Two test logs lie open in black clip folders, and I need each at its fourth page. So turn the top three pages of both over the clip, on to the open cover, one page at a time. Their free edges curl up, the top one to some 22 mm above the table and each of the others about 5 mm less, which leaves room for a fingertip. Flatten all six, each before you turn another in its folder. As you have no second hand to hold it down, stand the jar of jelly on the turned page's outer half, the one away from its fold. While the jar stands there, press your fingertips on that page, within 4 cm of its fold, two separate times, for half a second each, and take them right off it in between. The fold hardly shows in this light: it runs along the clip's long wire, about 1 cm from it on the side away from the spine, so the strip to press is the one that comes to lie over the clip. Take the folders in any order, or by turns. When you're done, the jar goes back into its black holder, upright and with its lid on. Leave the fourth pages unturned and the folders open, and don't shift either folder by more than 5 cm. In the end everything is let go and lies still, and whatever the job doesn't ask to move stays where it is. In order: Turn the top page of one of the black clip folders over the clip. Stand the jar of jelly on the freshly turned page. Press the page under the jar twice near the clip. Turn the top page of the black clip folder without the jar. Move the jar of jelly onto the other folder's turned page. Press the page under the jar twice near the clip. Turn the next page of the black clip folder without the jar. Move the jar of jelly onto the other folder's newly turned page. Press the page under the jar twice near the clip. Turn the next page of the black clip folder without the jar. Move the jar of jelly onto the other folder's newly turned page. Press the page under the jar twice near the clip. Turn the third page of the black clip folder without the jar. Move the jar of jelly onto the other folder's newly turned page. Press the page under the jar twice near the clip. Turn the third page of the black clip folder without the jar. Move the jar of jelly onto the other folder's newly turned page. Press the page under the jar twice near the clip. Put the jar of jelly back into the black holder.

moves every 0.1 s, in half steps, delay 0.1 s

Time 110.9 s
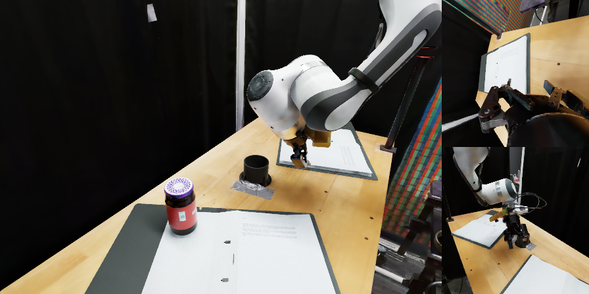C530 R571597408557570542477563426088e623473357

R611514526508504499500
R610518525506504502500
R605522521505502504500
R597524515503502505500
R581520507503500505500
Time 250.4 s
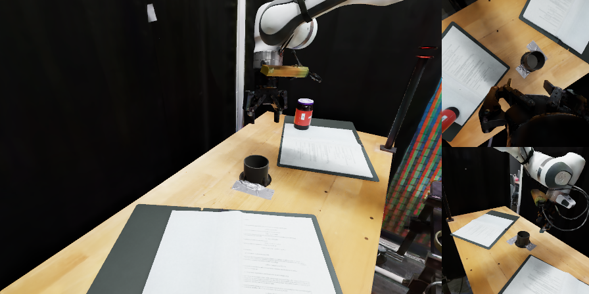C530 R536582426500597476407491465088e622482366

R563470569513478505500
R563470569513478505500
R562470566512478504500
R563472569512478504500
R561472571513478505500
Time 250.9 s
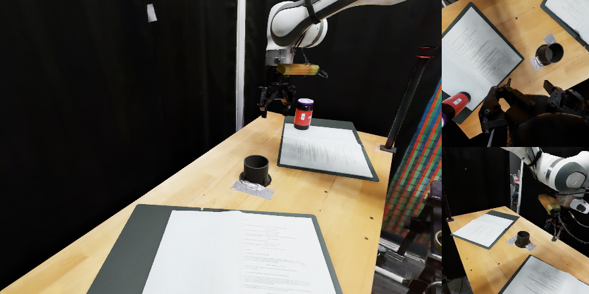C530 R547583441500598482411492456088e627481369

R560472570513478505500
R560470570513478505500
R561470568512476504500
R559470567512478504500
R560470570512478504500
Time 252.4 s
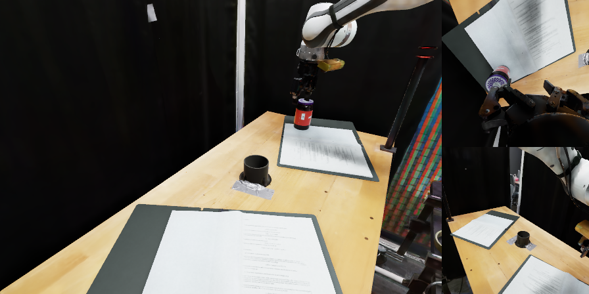C530 R582583481494600500427496432088e639482380

R522478566510482503500
R519478560510484503500
R517478559510484503500
R512478550509486502500
R510478546509486502500
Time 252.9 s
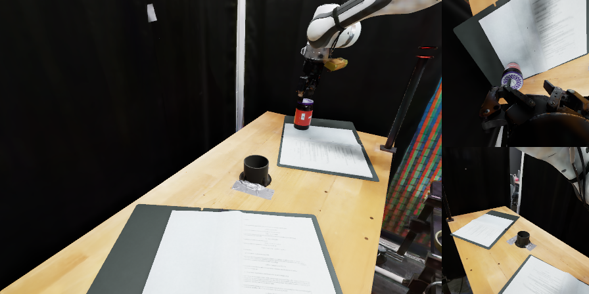C530 R588584489493600503431497427088e642486383

R508478542508488503500
R505476539508488503500
R506476538508490503500e499512507
R503476535508490503500
R501476534506490502500
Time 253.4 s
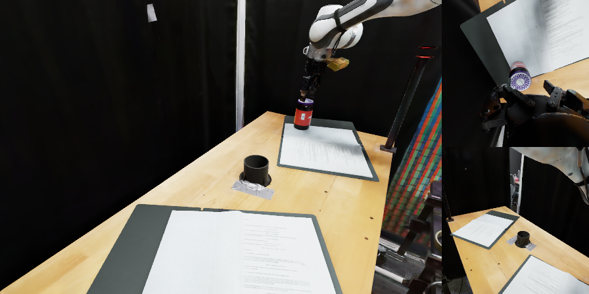C530 R592584494492600505434499425088e643487385

R498476532506490502500
R493476528505490504500
R490476523505492504500
R488474519503492505500
R488474516503494505500
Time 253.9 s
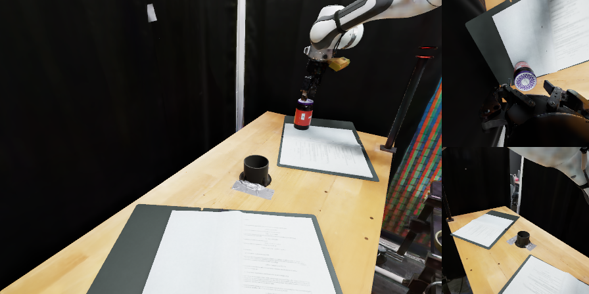C530 R594584496493600506435500424088e643489385

R488474516503494505500
R488474516503494505500
R492478514503494502500
R495486509
R499494502
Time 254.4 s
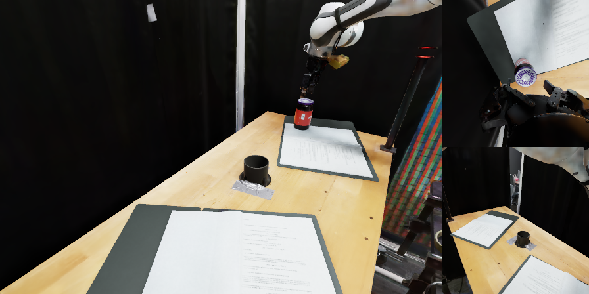C530 R592581498491599508437501422088e643489386

hold
R501502496
R501502496
R501500496
hold
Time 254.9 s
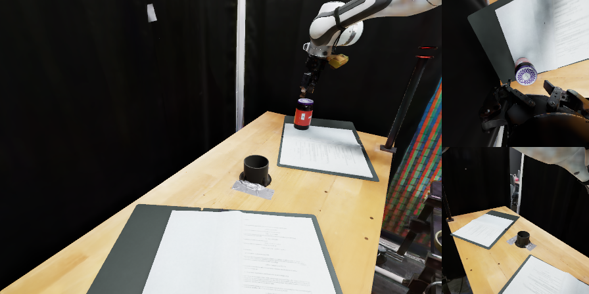C530 R592581499491599508438500422088e643489386

hold
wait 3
R501516498
R501534498
R503554500
R502564501
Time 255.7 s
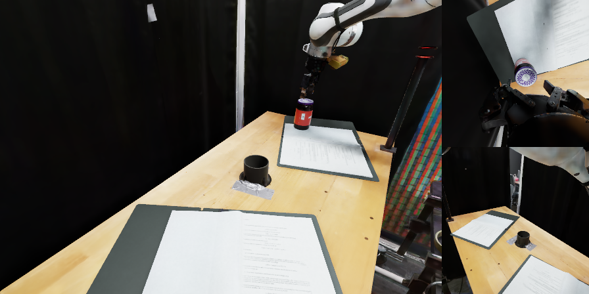C530 R592583498491599507438500422088e643490386

R501562506
R499544507
R498534509
R497524508
R497522508
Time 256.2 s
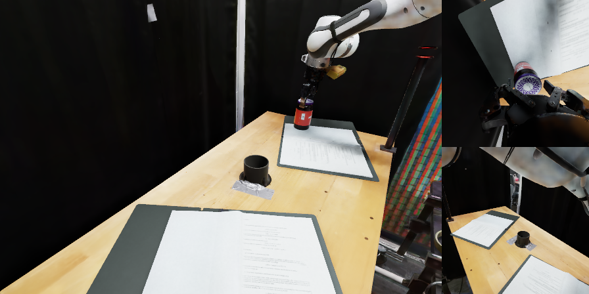C530 R593593498492600505438499422088e642494388

R497518508
R497520508
R497520508
R497522508
R497524508
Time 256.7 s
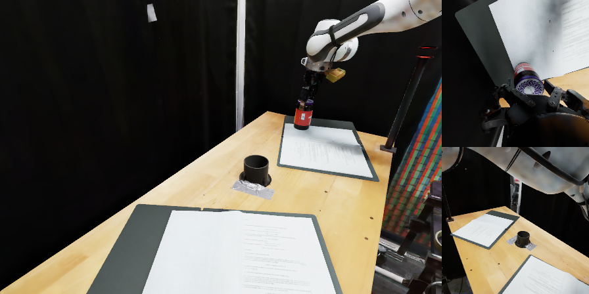C530 R593596498492600506437499422088e642495388

R497518508
R495512506
R495506506505500504460
R495502506505500504460
R495502506505500504460
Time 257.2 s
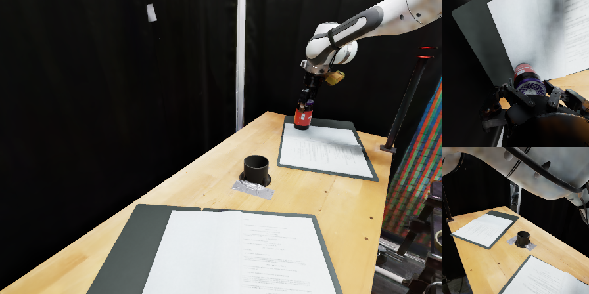C530 R593598498492600506437499422085e642496389

R497502508505500504460
R498502506503500502460
R498502506503500502460
R498502506503500502460
R498502506
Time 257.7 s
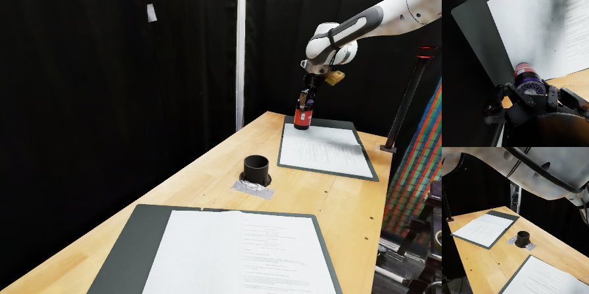C530 R593598498491599506438499422072e642496389

R499502504
R499502504
R499502504
R499502504
R499502504
R499502504
R499502504
R499502504
R499502504
R499502504
R499502504
R501490498
R502478494
R501456496
R498434496
R488418480
R474404465
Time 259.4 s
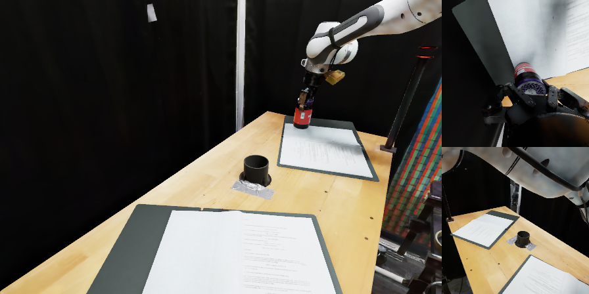C530 R592596499490599508438500422072e642495388

R460414438
R451428416
R447442403495504496490
R448452398495506496490
R451454401497506498490
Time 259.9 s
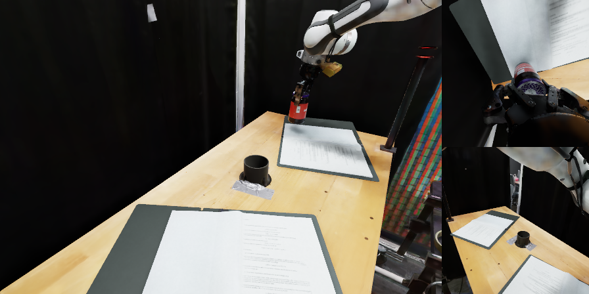C530 R583587491489599508440500420072e639487383

R456454404500506497490
R459454407500506497490
R459452407500506497490
R459452407500506497490
R457452408501506496490
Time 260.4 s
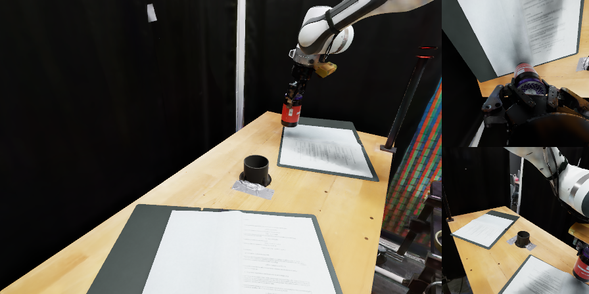C530 R571585476489599507439499420072e636480376

R457452408501506496490
R456452410501506496490
R458454411501504496490
R458454414501504496490
R458454414502504494490
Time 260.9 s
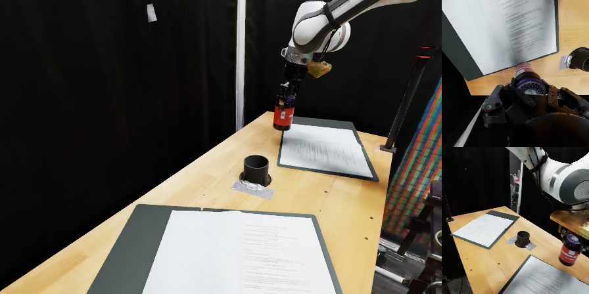C530 R559582462489599506439498421072e633474369

R457454416504506495490
R457454416504506495490
R457454416502506497490
R458454417502506497490
R460456418504504495490
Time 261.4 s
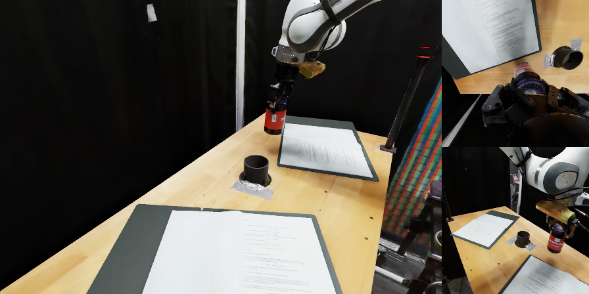C530 R548579447489599506439498421072e631471362

R459458420504504495490
R457460418504504495490
R457464418504506495490
R459466420504506495490
R458468421504506495490
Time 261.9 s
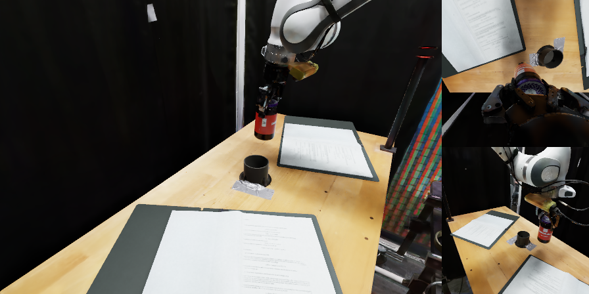C530 R536577433489599506439498421072e628469357

R458468421504506495490
R459468422504504495490
R458468424504504495490
R457468426504506495490
R455468427504506495490
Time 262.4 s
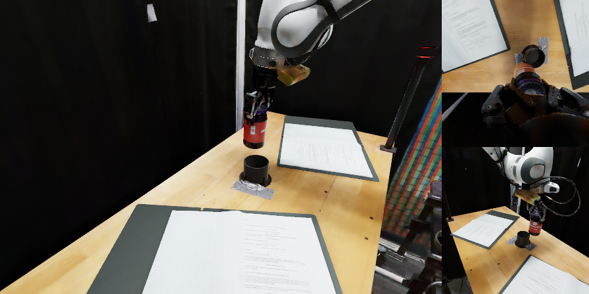C530 R525577418489599506439498421072e625469353

R453468427504506495490
R449468429505506497490
R447470431505506497490
R445472434504504495490
R442474434504504495490
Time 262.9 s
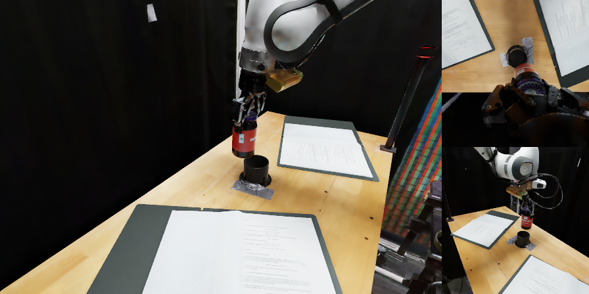C530 R515576403489599506439498421072e622469348

R441478436504504495490
R441482436502500494490
R441486436503498492490
R441488439503492492490
R441492439505488494490
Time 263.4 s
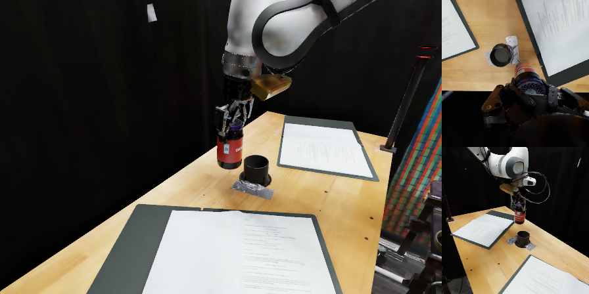C530 R504576388488599505442497419072e617472344

R440494440505482494490
R440498440505478494490
R440500440504474495490
R440500440504470495490
R440500440504468495490
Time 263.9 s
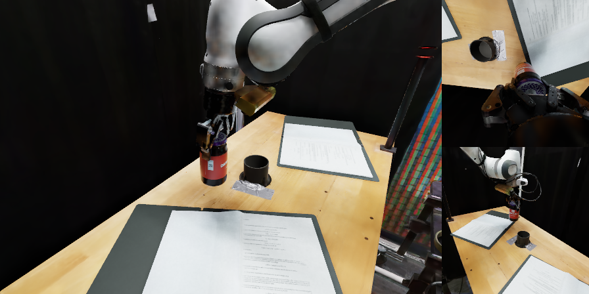C530 R494579376487599504452498412072e612477342

R439500442505466494490
R437500441505466494490
R434500441505466494490
R434502441504466495490
R433502443505466497490
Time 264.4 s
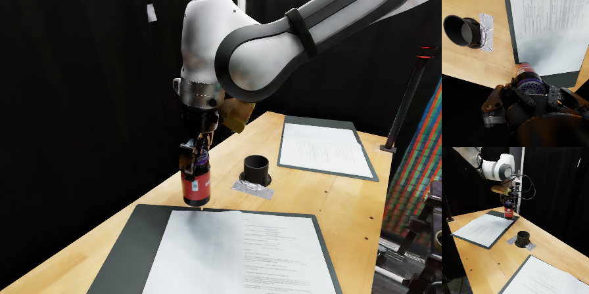C530 R483584361487599501474498404072e604486339

R441516452505472497490
R450524463505476497490
R463520479505484497490
R474520495504490495490
R483516505504494495490
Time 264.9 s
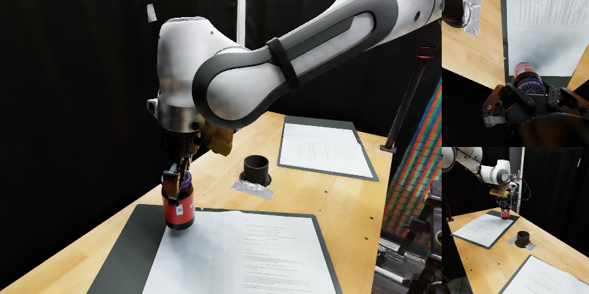C530 R474592350487599500490498401072e598498336

R490506510505496497490
R493500509
R494496508
R494486508
R492486507
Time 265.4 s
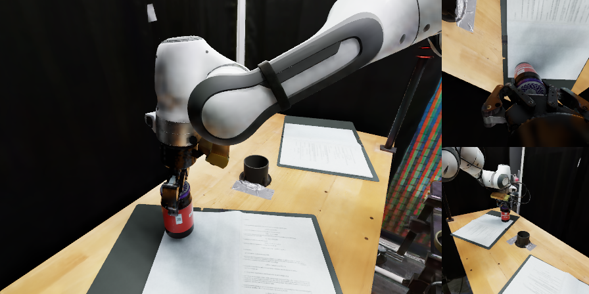C530 R473598350488599499492498400072e596503336

R493492505
R493494505
R493498505
R495504506
R495506506
R495506506
R495506506
R495506506
R495506506
R495506506
R495506506
R497506508
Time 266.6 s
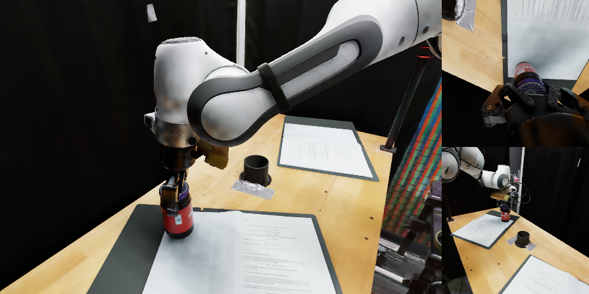C530 R473598350487599500492499400072e596504336

R497506508
R497506508502502497517
R498506506502502497517
R498506506502502497517
R501504506502500497510
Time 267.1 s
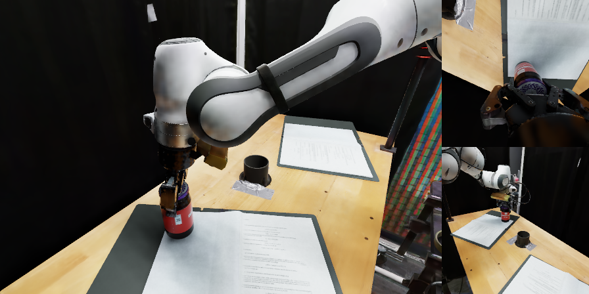C530 R472599350487599500492499400082e596505336

hold
R504494501
R506492499
R506492499
R504496498
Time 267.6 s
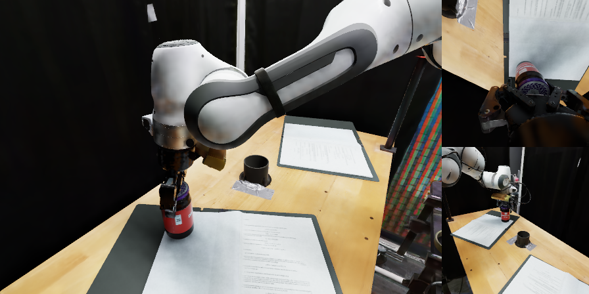C530 R472599351488599501493500400088e595507336

R506500499
R504500501
hold
R506482499
R508462496
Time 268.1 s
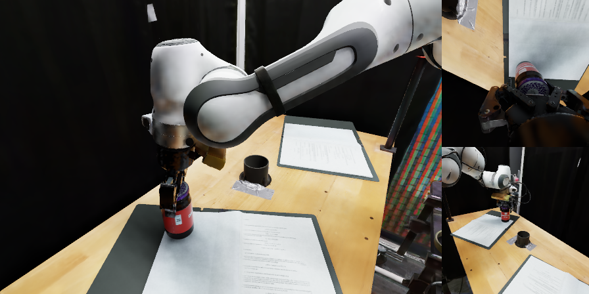C530 R472599351488599501492500400088e595506336

R518440494
R529420492
R555432492
R579452490
R603480489500500497476
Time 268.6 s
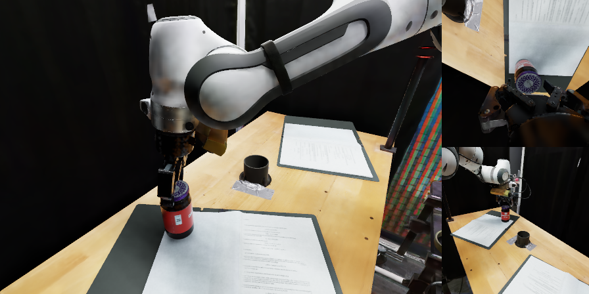C530 R473590350488599501492500400088e598500336

R613498489500500500476
R621514491500502500460
R626522495500502500468
R622532499499502502460
R617536503500500503460
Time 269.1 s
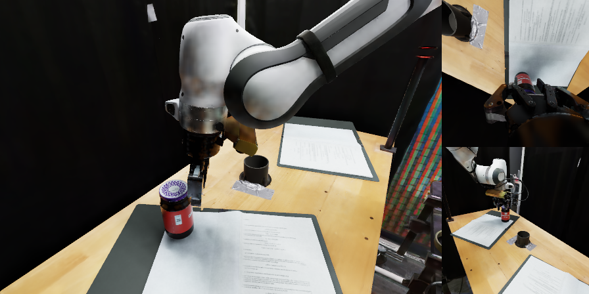C530 R488591349489599501492500400053e605484337

R603548504500502503460
R590558505500502503463
R568568505500500503471
R549574505502500504480
R531554509502502504489
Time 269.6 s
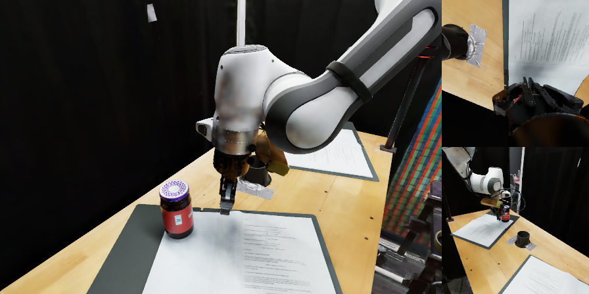C530 R502603349490600500492500400007e609478339

R517552511
R509550512
R503540512501502506500
R503534512501502506500
R500528513
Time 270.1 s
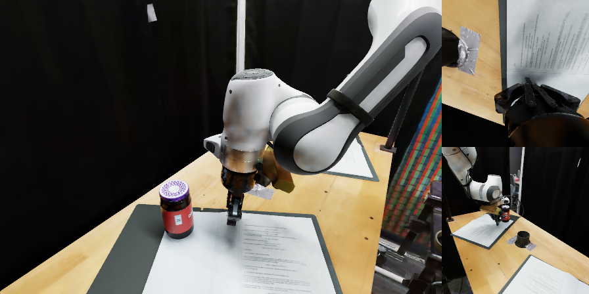C530 R505612348490600500492499400000e608481340

R500526513503502505500
R499526514503502505500
R499522514
R499522514
R499528514
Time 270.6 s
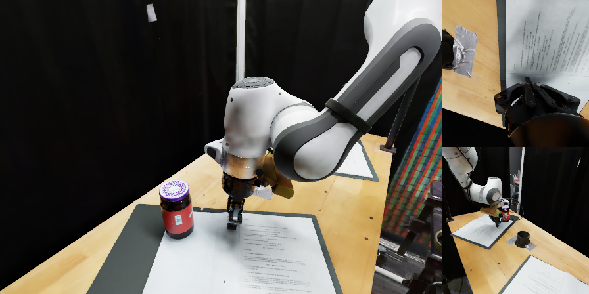C530 R505615348490599500492499400000e607482340

R499534514
R500540513
R500546513
R500546513
R500546513
R500546513
R500546513
R500546513
R500546513
R500546513
R500546513
R500546513
R500546513
R500546513
R500530513
R500514513
R500488513
R500462513
R500448513
R503436512
R508464509
R515498507
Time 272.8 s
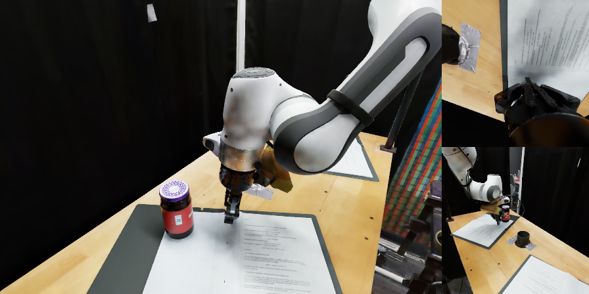C530 R503609349488599501492500400000e608481340

R518526504
R518542504
R513540505
R507534508
R503530510
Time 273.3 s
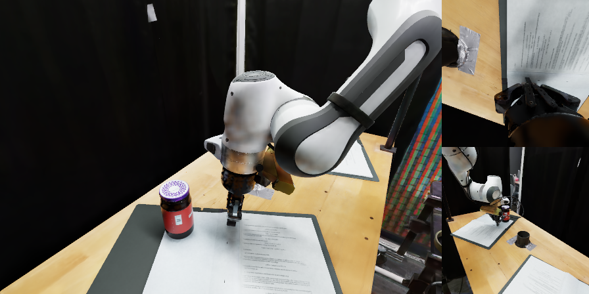C530 R505613348490599500492500400000e608481340

R499528512
R497522513
R497524513
R497530513
R497536513
R497542513
R497546513
R497544513
R497544513
R497544513
R497544513
R497544513
R497544513
R497544513
R497544513
R497544513
R497544513
R497524513
R497504513
R497470513
R497436513
R497410513502502504514
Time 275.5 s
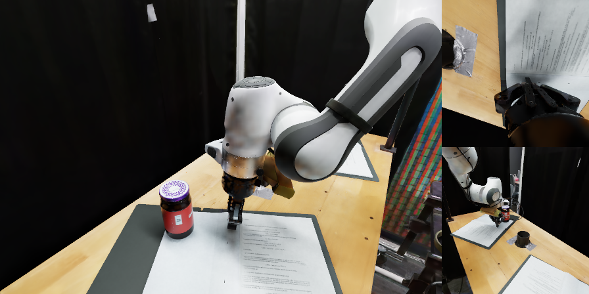C530 R505614348489599500492499400000e608481340

R500394510502502501508
R502376507500502500522
R500366503498502499514
R486372502497510500531
R470382502496518499523
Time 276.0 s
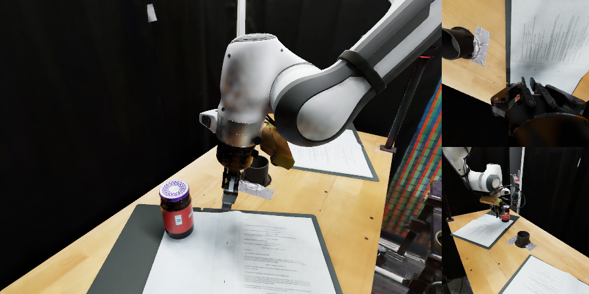C530 R501594350488599503492502400025e612474338

R450416502496532499528
R430448501496544499520
R414480499496550499523
R406504500496552499514
R422518500496540499511
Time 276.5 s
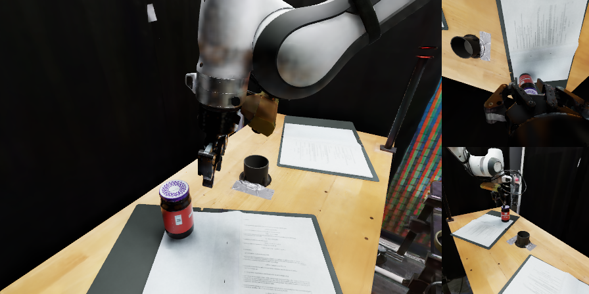C530 R492578350489599505471502404061e612474335

R425522502496536499525
R432518503496532499519
R435510505496530499516
R442506503497526500507
R453506501497520500500
